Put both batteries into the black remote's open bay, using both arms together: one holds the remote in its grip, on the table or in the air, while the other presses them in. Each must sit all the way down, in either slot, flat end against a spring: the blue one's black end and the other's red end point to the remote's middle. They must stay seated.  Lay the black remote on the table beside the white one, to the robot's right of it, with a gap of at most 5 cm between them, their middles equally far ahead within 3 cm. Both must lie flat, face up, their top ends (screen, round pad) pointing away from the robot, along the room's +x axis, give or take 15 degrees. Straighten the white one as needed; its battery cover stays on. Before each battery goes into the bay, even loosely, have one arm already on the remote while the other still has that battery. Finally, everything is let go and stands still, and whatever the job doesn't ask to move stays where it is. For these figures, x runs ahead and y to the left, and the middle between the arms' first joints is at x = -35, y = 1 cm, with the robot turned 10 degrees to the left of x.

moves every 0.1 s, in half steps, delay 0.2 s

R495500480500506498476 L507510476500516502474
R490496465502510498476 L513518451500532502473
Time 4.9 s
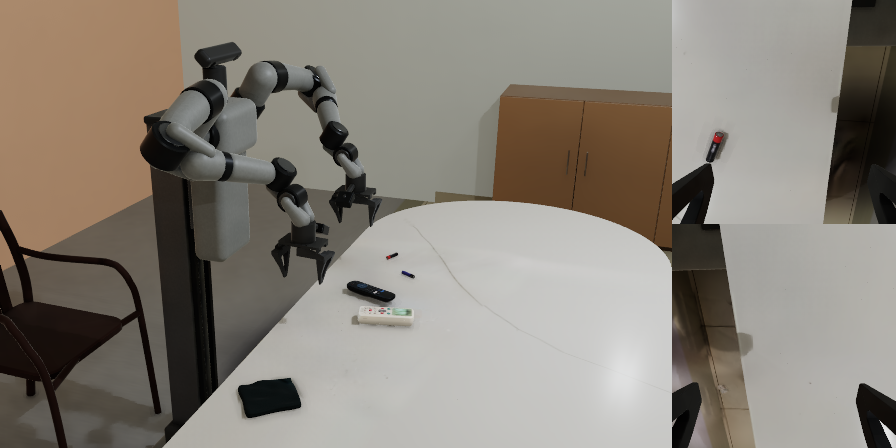C520 R483682643498600499593502463089e415593612 L516680732501600501406501535090e484593800

R483496447502514496488 L514520433500540504485
R481500441500516496500 L512514429500540504500
R486502461500510500500e482472509 L510514433500540502500e537512454
R495502488e500480508 L506512434500540502500e533510454
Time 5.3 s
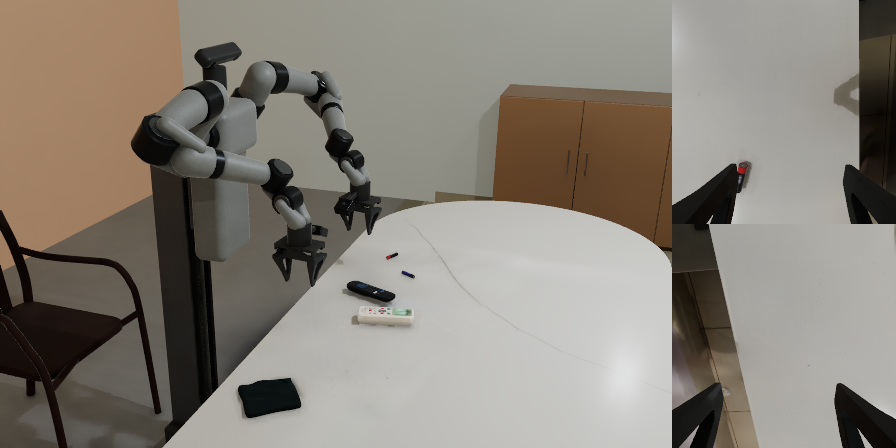C520 R480682634500600499589499455064e411590612 L519684722499600501417498555062e489596795

R508492506 L508508435500538500500
R514490507500498494500 L508506433500540500500
R506496506 L504508438500540500500
R504496506 L505506440500538500500
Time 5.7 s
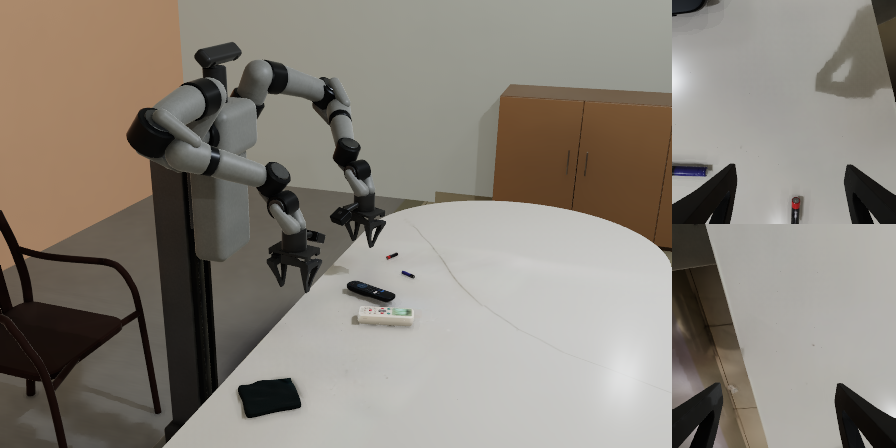C520 R479683631500600499588500453064e409587613 L520688710497600502435497576062e495600787

R500498506 L503506444500538500500
R500498504e506488506 L503506446500540500500
R502498504e506486506 L501506450500540500500
R506496496 L499504452500538500500
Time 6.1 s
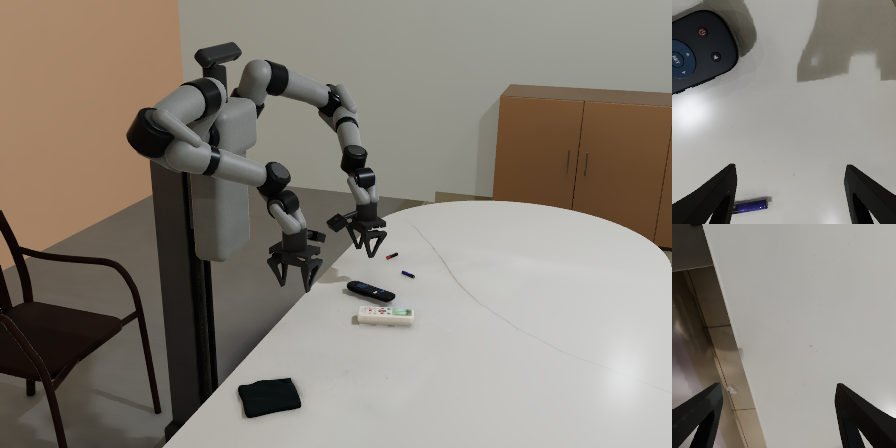C520 R479682633500600500588500453064e410586613 L522690700498600502457497590062e499603779

R506498496 L497506456502538500500
L498506458500538500500
L498506460500538500500
L498506462500538500500
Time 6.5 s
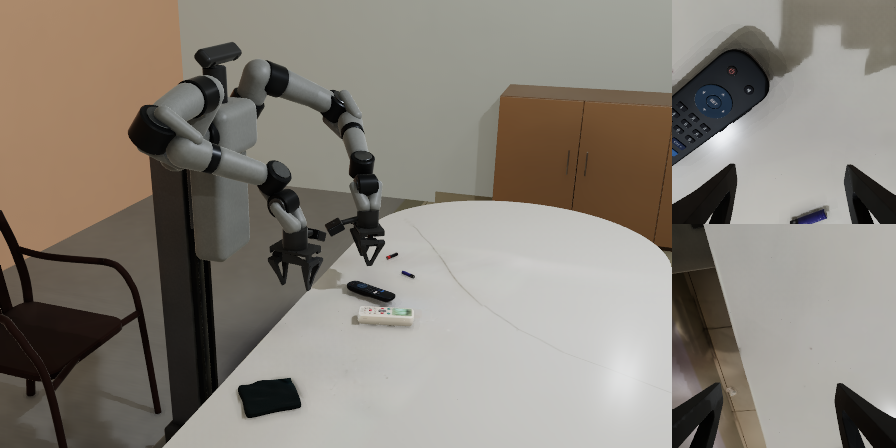C520 R480682632500600499588500453064e410585614 L522691691498600502483498598062e502606772

L498504464500540500500
Re506488506 L498504466500540498500
Re506488506 L498504470500538498500
R504496498 L496506470498538500500
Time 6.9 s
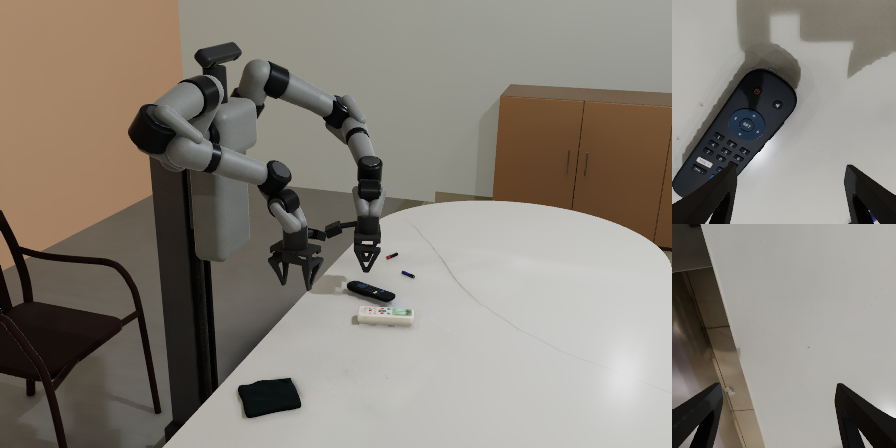C520 R479683632500600500588500453064e410585614 L522693685498600502510498599062e504609766

R506496498 L498504470496538500500
R496502500 L498504474496534498500
R496502502 L497502480498522498500
L497502484498522500500
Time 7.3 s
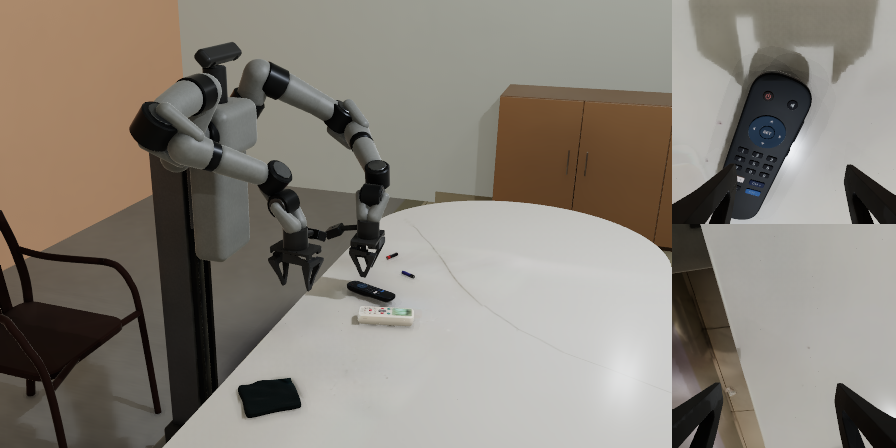C520 R480682632500600499588499453064e411584615 L522694681499600502535499594062e505610760

L499500484498524500500
L499502484498524498500
L497500486498516498500
L497502486498518500500
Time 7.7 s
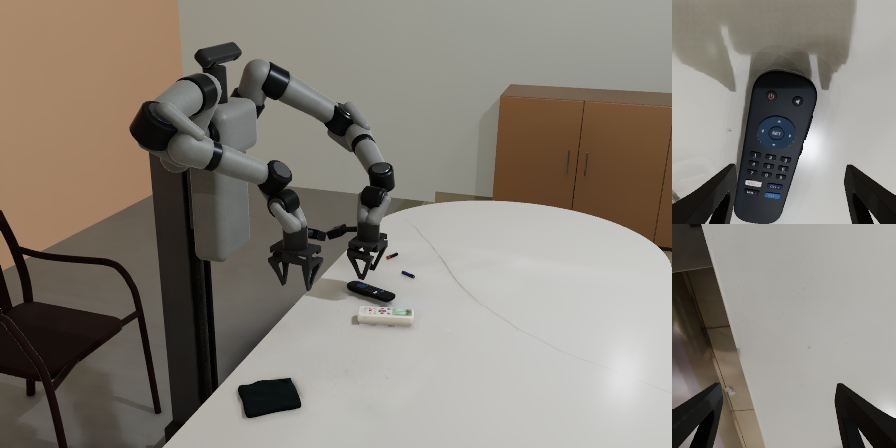C520 R480682632500600499588499453064e411583615 L522695679499600501549500587062e506611756

Re504490506 L499502488498526500500
Re504490506 L497502486498526498500
R504496498 L495500488498514498500
R504496498 L498498492
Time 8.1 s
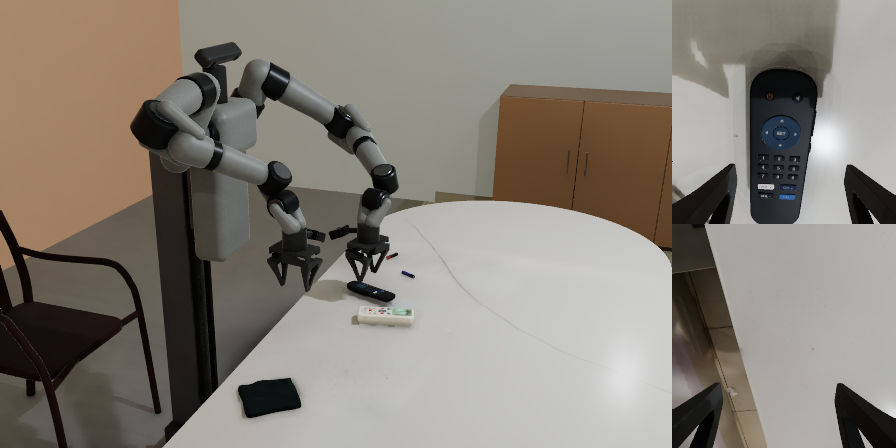C520 R479683633499600500588501453064e411583615 L522696678499600501561500579062e506612753

R496502500 L500498496
R496502500 L500498496
L500498496
L500498496
L498498496
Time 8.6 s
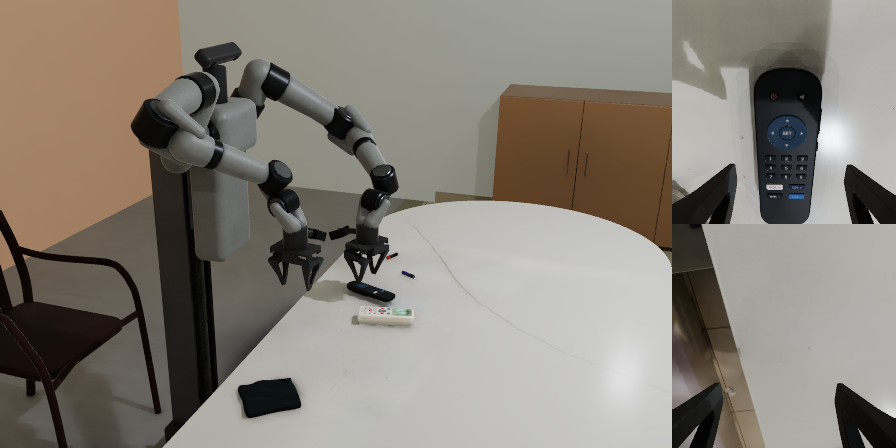C520 R480682632500600499588499453064e411582615 L522696677499600500562500579062e506612752

hold
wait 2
L509514489
L521526481500502502500
L513534483
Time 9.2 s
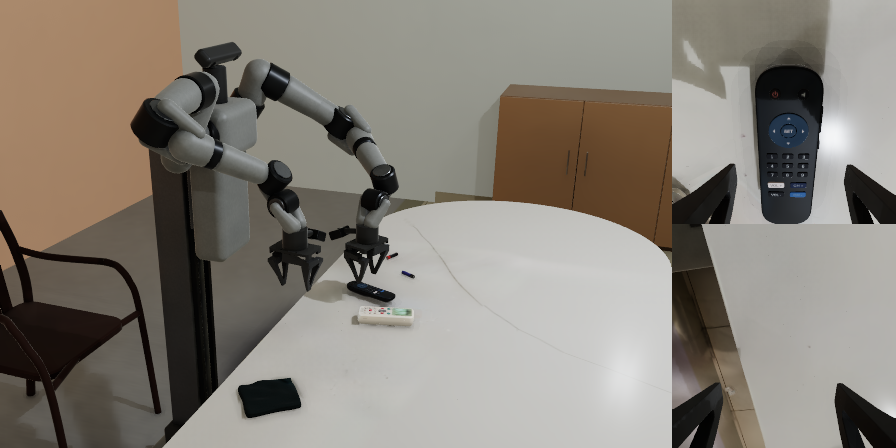C520 R480682632500600499588499453064e411582615 L522697676500600500562500578062e506614751

L501536490
L496532496
L500528498
L500520500
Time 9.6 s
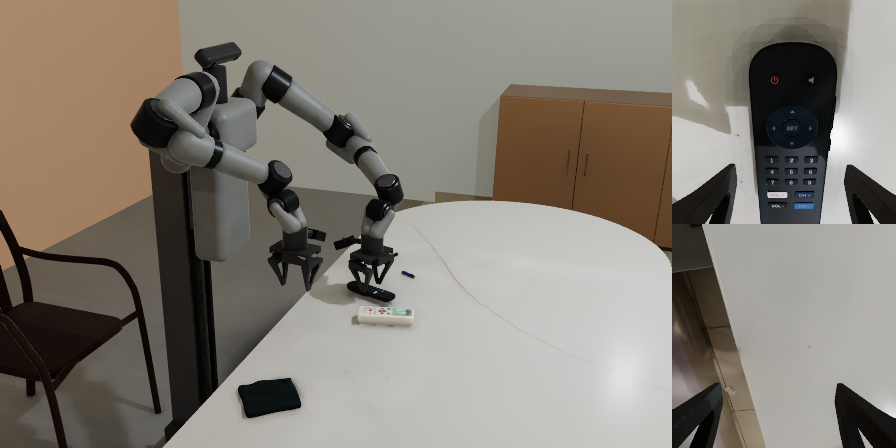C520 R480682632500600499588499453064e411582615 L524704674499600500563501578062e505618746

L498516500
L498508500500502500467
L502504502500500500467
L502500500500500500479
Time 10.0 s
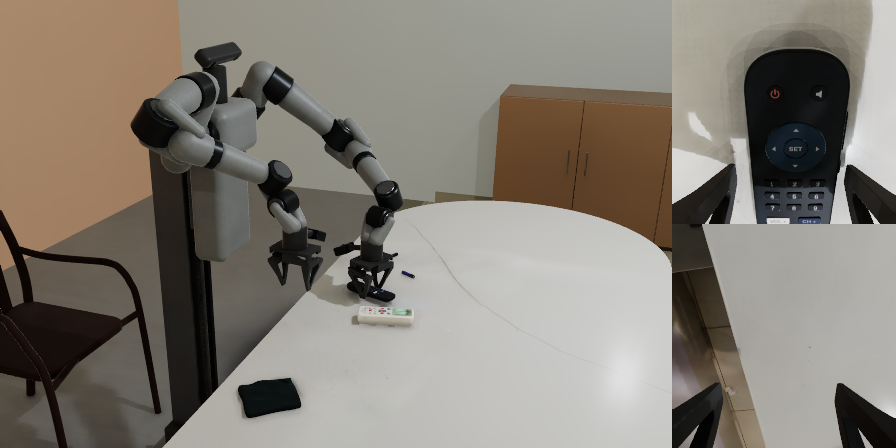C520 R480682632500600499588499453064e411582615 L524707674499600500564501577050e504620746

L502500500500500500487
L500500500500500500487
L500500500500498500487
L500492500500490500490
L502486502502480500490
L502488506502470498490
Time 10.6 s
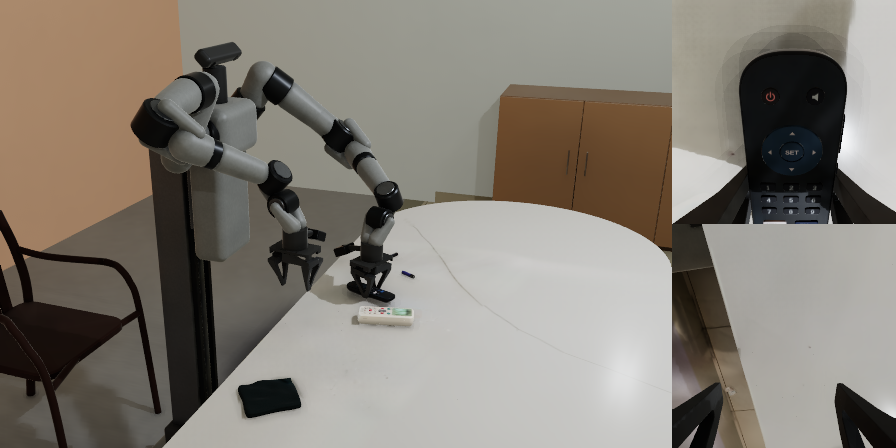C520 R480682632500600499588499453064e411582615 L524706673498600499562502578042e504620746

L509492510502464498490
L505496512502462500490
L505496510502460500490
L499496510504462500490
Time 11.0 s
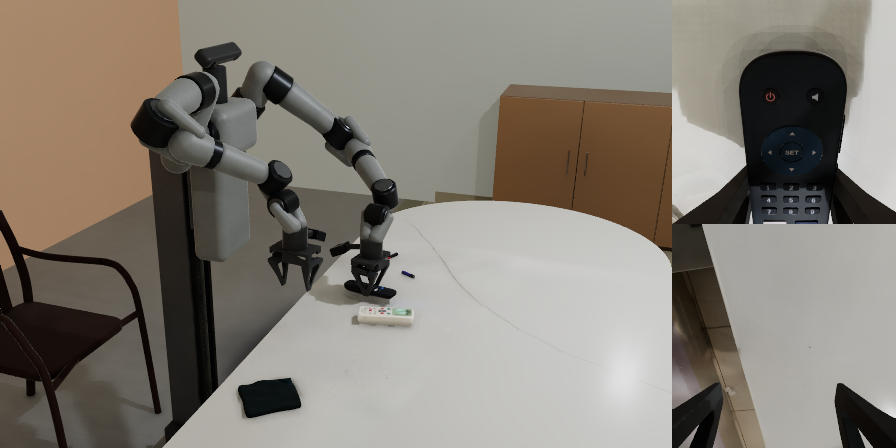C520 R480682632500600499588499453064e411582615 L525704673499600499542502591042e505619750

L499498510504462500490
Re506492504 L497498510502462502490
Re506490506 L497498510502460502490
R504496500 L497500512502460502490
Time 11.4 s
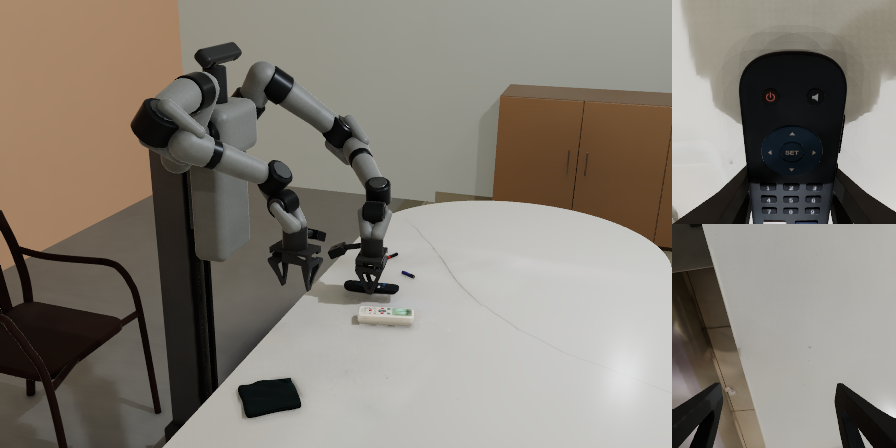C520 R479682632500600500588500453064e412582615 L525702672500600498516502599042e504619754

R506496500 L495500510502462502490
L495500512504462502490
L493502510504462502490
L491502511502462502490
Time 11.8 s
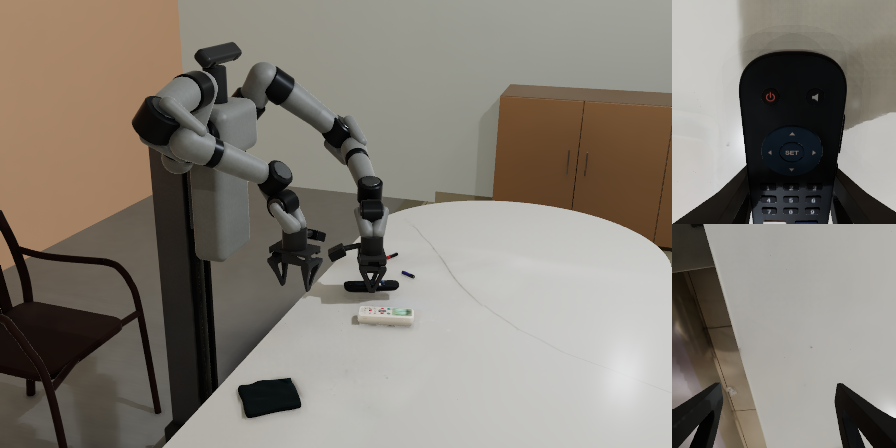C520 R479682632500600499588500453064e412581616 L525702673500600498488502599042e504621757

L489504511502462502490
R496502500 L491506513502462502490
L491506511502462504490
L488506509502462504490
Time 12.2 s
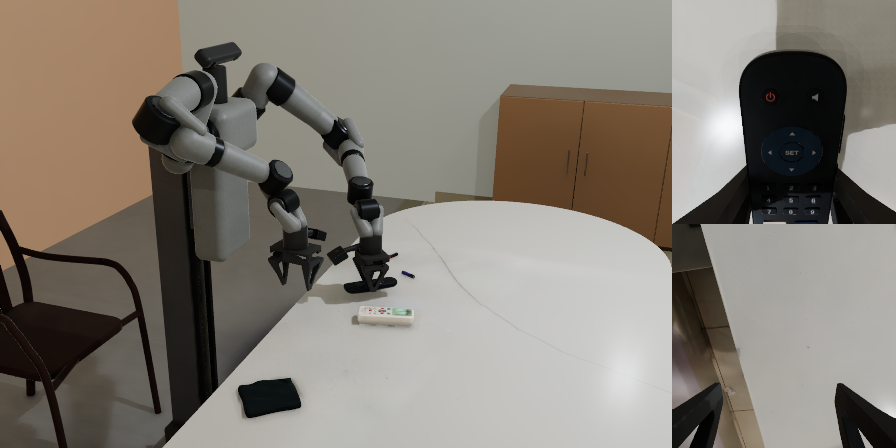C520 R480682632500600499588499453064e412581616 L524702673501600498461502592042e503622759

L488508509502462504490
L488508507502464504490
L486506501502464504490
L486506499502464504490
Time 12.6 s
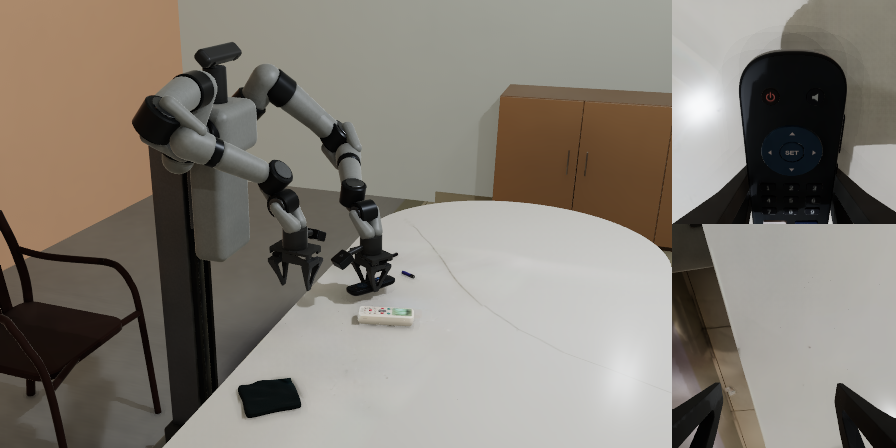C520 R480682632500600499588499453064e412581616 L525703675501600499437501578042e502625758

L486506497500464504490
L486506499500462504490
L488506499500462502490
L492506496498474502490
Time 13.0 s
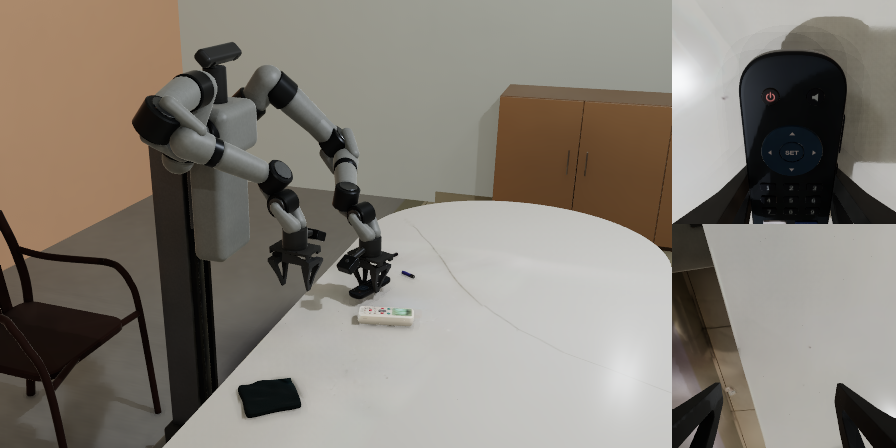C520 R479682632500600499588499453064e412581616 L523704676501600501419500558042e501629755

L496510496498484502490
L498512500500490502490
L496512500
L498504500500498500517
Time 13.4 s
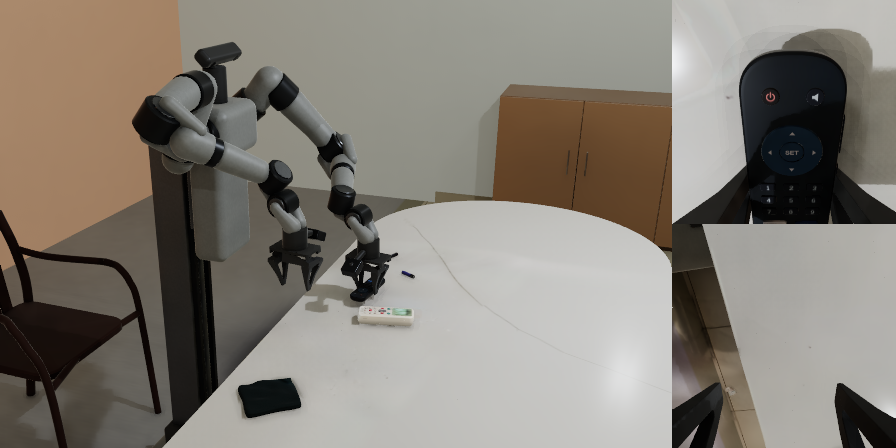C520 R479682632500600499588499453064e412581616 L523706675500600500412500547042e501631753

L498500500500498500517
L498500502500498500514
hold
hold
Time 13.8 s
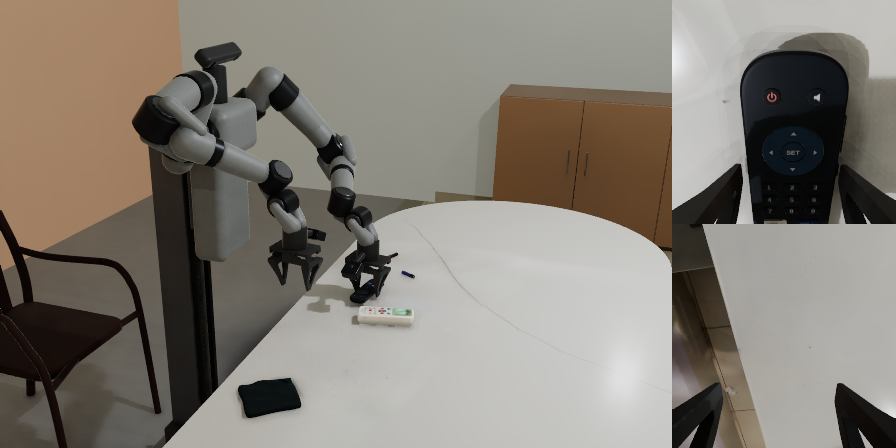C520 R479682632500600499588499453064e412581616 L522707675500600500411500547057e500632753

hold
hold
L500472500
L500444500
